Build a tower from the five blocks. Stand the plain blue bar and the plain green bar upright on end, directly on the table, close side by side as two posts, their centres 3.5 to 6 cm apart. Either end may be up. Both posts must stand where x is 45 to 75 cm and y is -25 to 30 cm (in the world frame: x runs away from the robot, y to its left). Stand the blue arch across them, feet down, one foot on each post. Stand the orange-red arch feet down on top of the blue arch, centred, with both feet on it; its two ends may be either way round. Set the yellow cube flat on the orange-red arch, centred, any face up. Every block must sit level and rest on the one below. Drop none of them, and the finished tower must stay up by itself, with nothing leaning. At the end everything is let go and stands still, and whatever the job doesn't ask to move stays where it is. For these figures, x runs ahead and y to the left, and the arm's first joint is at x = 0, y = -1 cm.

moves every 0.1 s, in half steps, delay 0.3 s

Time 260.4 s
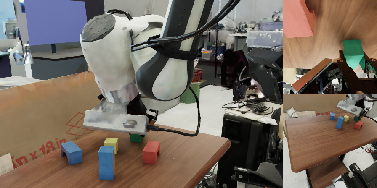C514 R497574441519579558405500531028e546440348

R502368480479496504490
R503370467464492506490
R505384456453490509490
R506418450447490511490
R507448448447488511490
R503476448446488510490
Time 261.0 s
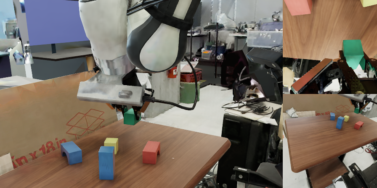C514 R493558438513587547404499529028e556431349

R498492448447488508490
R495502450447486508490
R487502455447486508490
R481504458446486510490
R477506461446488510490
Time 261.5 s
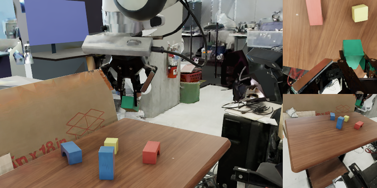C514 R492551427503599515403499524028e568423355

R473514463446488510490
R469524466444486509490
R466532466444486509490
R464536467443486510490
R461538468443488510490
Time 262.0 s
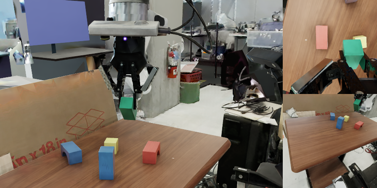C514 R491551418498599485402501518028e570424360

R462538466441488509490
R462538466441488509490
R461540468441488509490
R462542470443488510490
R463540476450490510490
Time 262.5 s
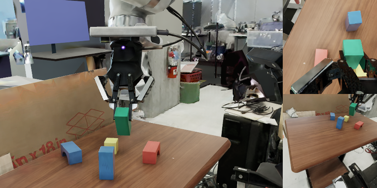C514 R488556408497586450401503511028e566436372

R466536482457492510490
R471526490470494508490
R477522496477496507490
R480516498483496506490
R483514497484496507490
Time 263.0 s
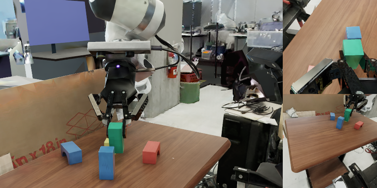C514 R485563402498569428400503505028e563451382

R486516496484498507490
R488518497484498507490
R489520498485498505490
R491516499487498506490
R490510501490498506490
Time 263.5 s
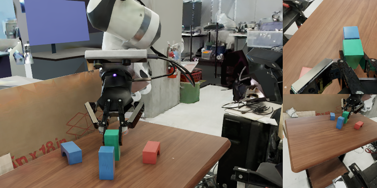C514 R484565401499565424400503504028e561458385

R490506501491498507490
R490502501491498507490
R493500500494498506490
R493500500492500505490
R495504501494500506490
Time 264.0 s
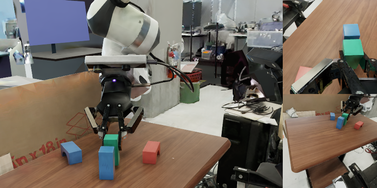C514 R483567401499563422400503504028e560462386

R496504502
R499504502
hold
hold
R499496497
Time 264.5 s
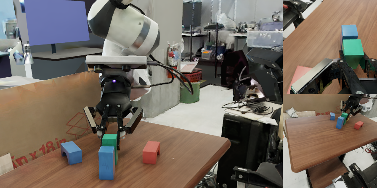C514 R483567401497561420400500503028e560464387

R499496497
hold
hold
hold
R501504503501502498490
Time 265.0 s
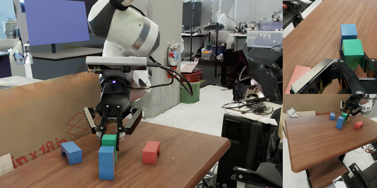C514 R482567401497560420400499503028e560464387

R501512505
R501514505
R501518505
R501516505
R500516504
R499514506
R499514506
R499512506501504498524
R499512506501504498524
R499512506501504498524
R498510508503504499515
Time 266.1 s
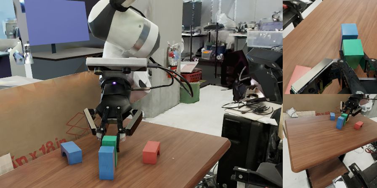C514 R482568401497560420400500503028e560465387

R497508505
R496504502
hold
hold
hold
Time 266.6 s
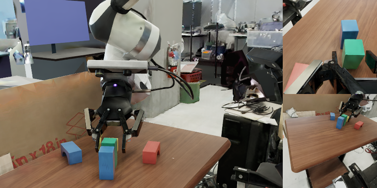C514 R482570402496560420400500505052e560465388

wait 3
R502470513501498498507
R502440529501498498508
R495400532510492499507
R493370528517486499500
R488384521530476497500
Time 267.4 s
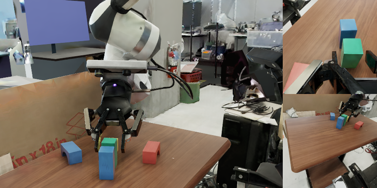C514 R481568403495561421400500506059e560464387

R487410513540470496500
R486450508548464493500
R484482507551464496500
R484508511552464498500
R487520513552464503500
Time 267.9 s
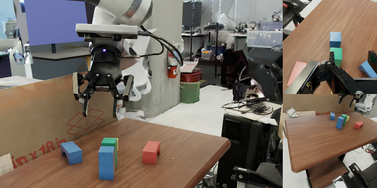C514 R476551407499570429400497498060e559457383

R494524515551462504500
R498524515550460506500
R499524513549460508500
R499524513548460510500
R500526512547460511500
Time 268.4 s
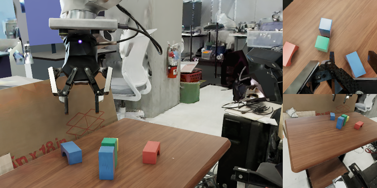C514 R467552408508589454402498480060e554451374

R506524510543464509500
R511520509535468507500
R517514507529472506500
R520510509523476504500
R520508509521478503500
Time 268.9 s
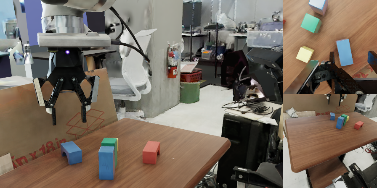C514 R459558409505598481407497462060e552445366

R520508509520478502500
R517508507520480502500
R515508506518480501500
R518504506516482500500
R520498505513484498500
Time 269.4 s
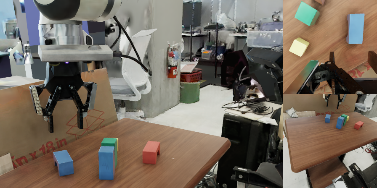C514 R458561410500600492411497455060e552442363

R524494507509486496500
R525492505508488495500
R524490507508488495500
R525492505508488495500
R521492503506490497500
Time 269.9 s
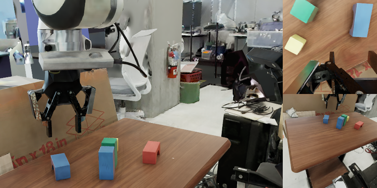C514 R457563410498600497413497451060e552442362

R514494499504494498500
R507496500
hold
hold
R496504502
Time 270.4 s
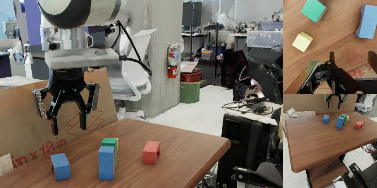C514 R460562410500600500415500447060e553440362

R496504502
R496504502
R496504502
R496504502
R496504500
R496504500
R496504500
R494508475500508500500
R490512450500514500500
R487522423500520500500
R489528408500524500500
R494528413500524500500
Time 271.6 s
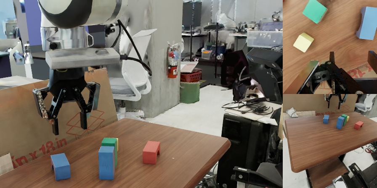C514 R460562409500600500415500447060e553439361

R501542440500520500500
R506554466500514500500
R508552491500510500494
R506550501500508500494
R503532502498508499494
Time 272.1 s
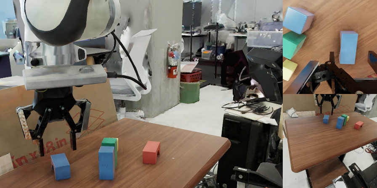C514 R457568395500600500410500456060e550440356

R500516500498506499500
R497502498499506502500
R493496500499506502500
R496496500499506502500
R497496498500506500500
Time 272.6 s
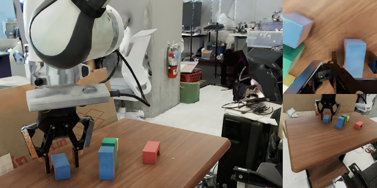C514 R458576394501600500410501457053e548443357

R496496500500506500460
R496496500500504500460
R497496498500502500460
R498496499498500499466
R498498499498500499471
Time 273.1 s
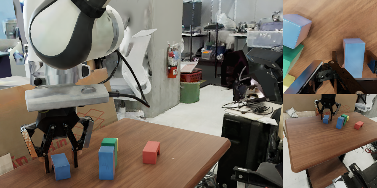C514 R458576394500600500409501459043e548443357

R501498498498500499471
R501500498498500499471
hold
hold
hold
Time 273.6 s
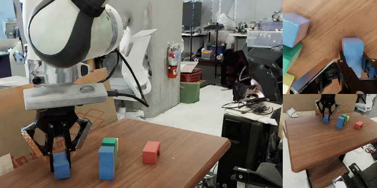C514 R457575394500600501408500460029e548443356

hold
R501472498
R501444498
R507398500499504502490
R515360497499506502490
R544344496499518502490
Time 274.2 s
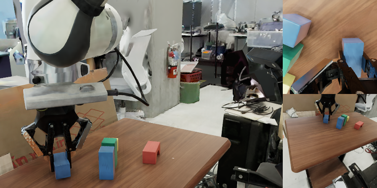C514 R457574395501600500408501460029e549441356

R572346496497530501490
R603396496497542501490
R622444498498548499490
R608484494500538500490
R595518493500534500490
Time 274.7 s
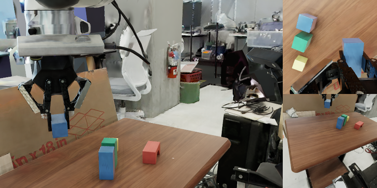C514 R459552396500600500405500468029e556432353

R574534493500528504490
R563540495500526504490
R555536498500522504490
R545526499501520505490
R533520499501514505490
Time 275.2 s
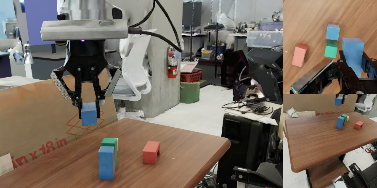C514 R474549396503600500401503490029e565423350

R525516496500510507490
R519514495500506507490
R516514496501506505490
R515516497501504505490
R514518499501504505490
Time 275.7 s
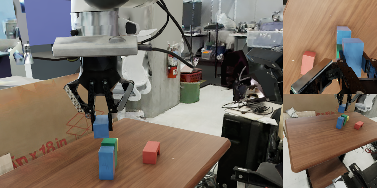C514 R480555396503600499400503499029e565423350

R512516500501504505490
R509514501501504505490
R506510501501504505490
R506510501
R506508501
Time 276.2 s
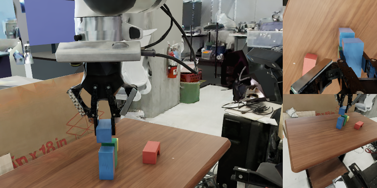C514 R481557396503600499400503501029e565423350

R506508501
R506508501
R507504500
hold
R501496498
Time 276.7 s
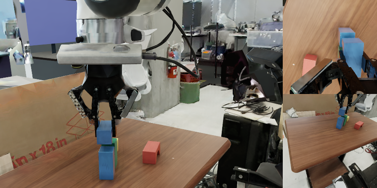C514 R482558396501600500400501502029e565423350

R501494498
R499492497
R499492497
R501494498
R501496498
hold
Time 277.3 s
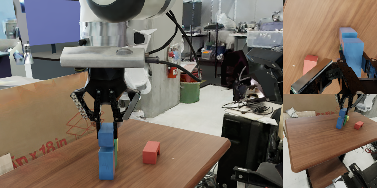C514 R482559396500600500400500502029e565423350

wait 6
R498506499
R497514501
R497518501
R497522501
R495520501
R494518503
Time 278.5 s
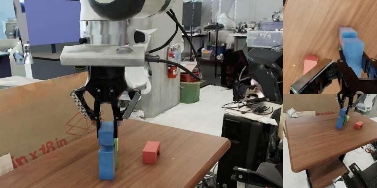C514 R482559396500600500400500502029e566423350

R491516504
R491516504
R490516506500498500523
R490516506500498500523
R490514506500498500523
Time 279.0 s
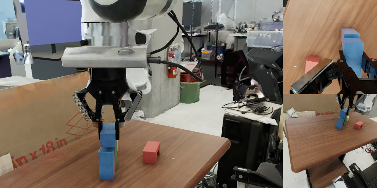C514 R483559396501600500400501502029e566423350

R487512506501498503514
R487506506
R490502506
R492500505
R496498502
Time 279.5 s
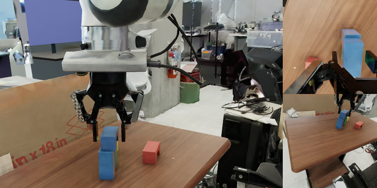C514 R483561396501600500400501502052e565423350

hold
hold
hold
R503470499498500499508
R503442499498500499508
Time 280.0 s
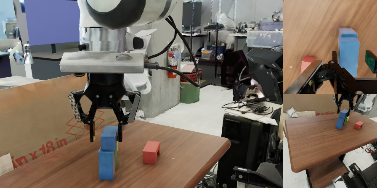C514 R481561396500600500400500501052e564424351

R509400501499502497507
R516364500
R544372512499508497500
R569394525499514497500
R577432527499516497500
